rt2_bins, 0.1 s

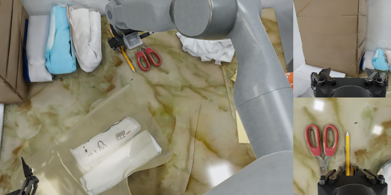R 644 -232 11, 18 -1 -98, 6 100 0, 19. L 420 214 206, 96 -14 -25, -15 -99 -2, 89. Camera 119 -5 1056, 30 -18 -94, -52 -85 0

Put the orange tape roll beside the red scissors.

0 128 129 128 128 128 128 199 128 128 128 128 128 128 0
